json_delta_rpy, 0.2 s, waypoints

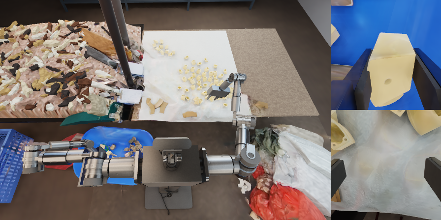R 580 -370 340, 4 24 -97, 0 -97 -24, 61. L 113 496 94, -36 -40 -84, -87 -18 45, 25. Camera -151 29 1518, 47 -1 -88, -2 -100 0

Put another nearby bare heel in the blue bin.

{"right": {"position": {"x": -14.1, "y": -88.8, "z": -12.4}, "rotation": {"roll": -9.3, "pitch": 1.4, "yaw": -14.6}, "grip": 0.75}, "left": {"position": {"x": 0.1, "y": 0.0, "z": 0.0}, "grip": 0.17}}
